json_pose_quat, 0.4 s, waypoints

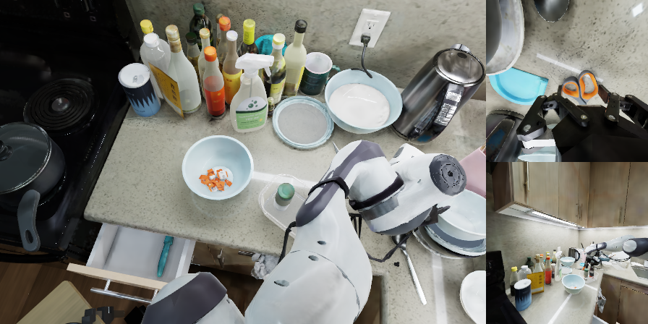R 821 -135 13, 21 20 -96, -79 61 -4, 74. Camera 364 -84 805, 35 29 -89, 65 -76 1
{"arm": {"position": [0.821, -0.135, 0.013], "rotation": [0.139, -0.441, 0.886, 0.046], "gripper": 0.074}}

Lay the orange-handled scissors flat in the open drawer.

{"arm": {"position": [0.822, -0.137, 0.012], "rotation": [0.137, -0.437, 0.888, 0.039], "gripper": 0.035}}
